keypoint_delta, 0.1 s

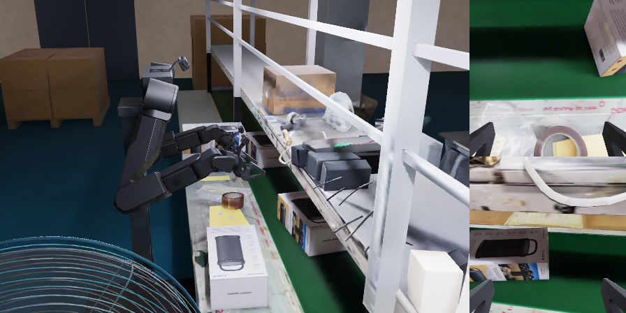R 84 605 1535, 90 32 28, 28 5 -96, 87. L 29 754 2091, 71 70 8, 12 -1 -99, 87. Camera 1011, 0 34 94, 100 0 0

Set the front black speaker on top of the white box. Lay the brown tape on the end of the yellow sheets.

R513459429493500498499490529 L494533509461532510467529481
